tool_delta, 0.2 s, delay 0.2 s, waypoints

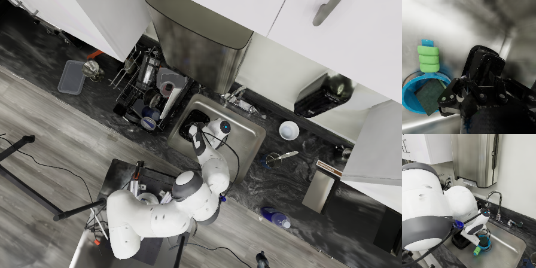R -13 1289 235, -40 91 11, -89 -42 20, 62. Camera 1346, 0 99 16, 100 0 0

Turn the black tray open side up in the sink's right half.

R476499498496490524499
